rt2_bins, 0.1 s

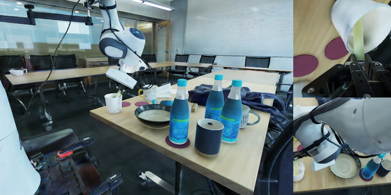R 485 343 110, 6 58 -81, -61 66 43, 18. Camera 91 -380 325, 60 74 -30, 78 -62 0

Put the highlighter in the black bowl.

0 131 129 139 128 128 128 254
